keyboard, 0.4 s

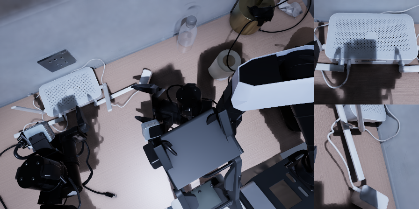R -58 589 106, -89 36 29, -5 -70 72, 101. L -256 532 54, -37 42 83, 91 -1 41, 101. Camera 735, 0 99 17, 100 0 0

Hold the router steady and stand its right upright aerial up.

R> a7 f1 s11 i1 q1 L> d4 f4 w4
